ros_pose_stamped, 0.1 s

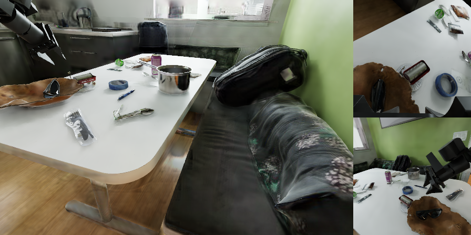R 416 278 157, 60 53 -60, 80 -46 38, 44. Camera 190 -508 299, 68 55 -48, 65 -76 4
pose: {position: {x: 0.4159, y: 0.2776, z: 0.1568}, orientation: {x: -0.732, y: -0.515, z: -0.444, w: 0.050}}
gripper: {position: 0.0437}

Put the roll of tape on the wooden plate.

pose: {position: {x: 0.4549, y: 0.2567, z: 0.1744}, orientation: {x: -0.793, y: -0.406, z: -0.452, w: 0.044}}
gripper: {position: 0.0435}
